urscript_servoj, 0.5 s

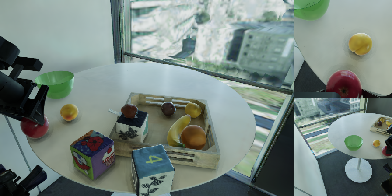R joints 21 85 55 -25 1 1, 323 121 64, 54 18 -82, 33 -94 1, 74. Camera 156 -405 402, 72 47 -50, 56 -83 3
servoj([0.3658, 1.4910, 0.9664, -0.4394, 0.0207, 0.0158])
rq_move(0)

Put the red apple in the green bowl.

servoj([0.3642, 1.5164, 0.9620, -0.4342, 0.0212, 0.0297])
